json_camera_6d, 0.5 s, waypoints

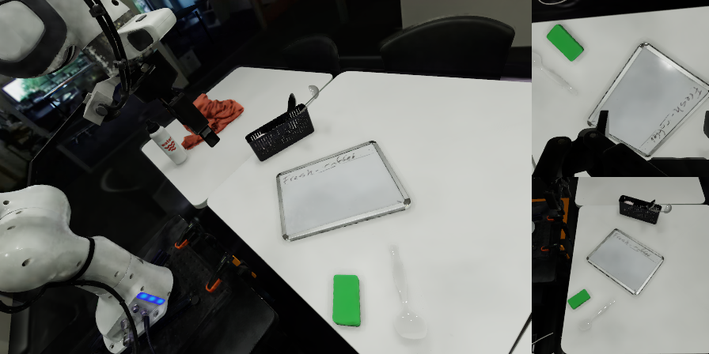R -111 -74 497, 51 61 60, -49 -36 79, 87. Camera 642, -41 -65 -64
{"arm": {"position": [-0.111, -0.074, 0.497], "rotation": [-0.701, 0.704, -0.116, -0.495, -0.363, 0.790], "gripper": 0.087}}

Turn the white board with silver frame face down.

{"arm": {"position": [-0.061, -0.033, 0.619], "rotation": [-0.468, 0.782, -0.411, -0.744, -0.098, 0.661], "gripper": 0.066}}
